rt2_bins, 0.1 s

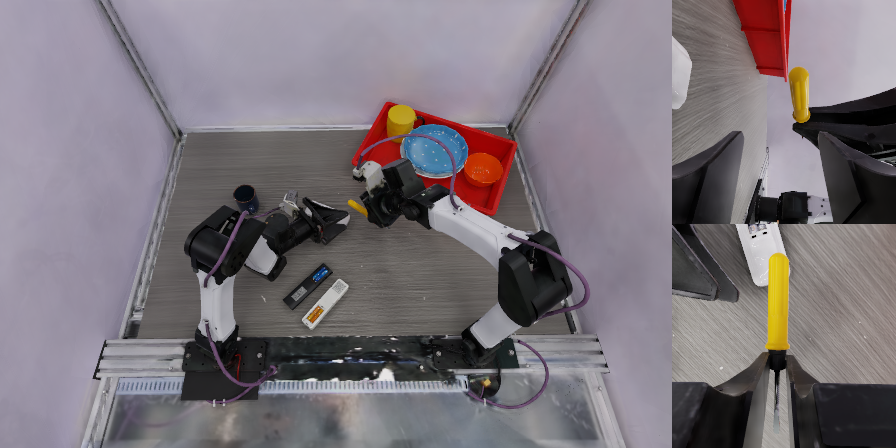R 330 -69 121, 44 51 -74, 74 -67 -2, 13. L 334 15 94, 61 -79 -8, 4 -7 100, 61. Camera -166 16 953, 49 1 -87, -1 -100 -2

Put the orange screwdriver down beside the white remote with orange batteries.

0 129 130 128 128 128 128 255 128 128 127 127 130 130 82
